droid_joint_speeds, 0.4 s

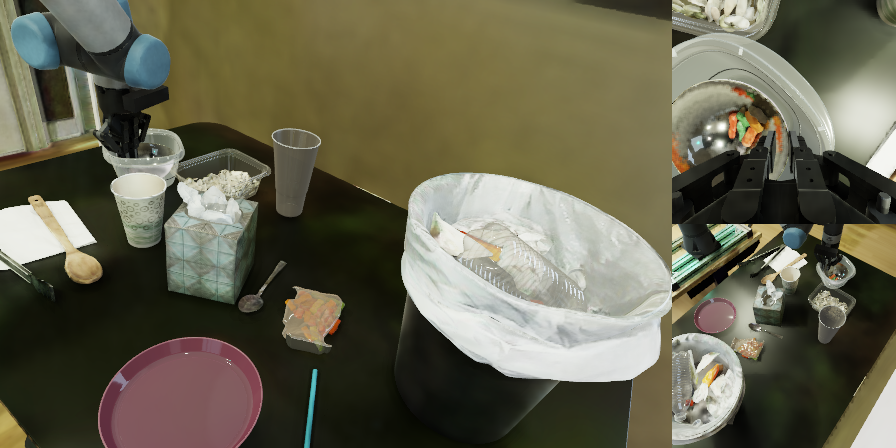R joints -161 -56 106 -142 -90 90, 523 317 75, 3 1 -100, -95 -32 -3, 13. Camera 128 -482 507, 70 46 -54, 63 -77 15

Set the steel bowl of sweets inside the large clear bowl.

[0.00, -0.17, -0.02, 0.19, 0.00, 0.02, 0.85]
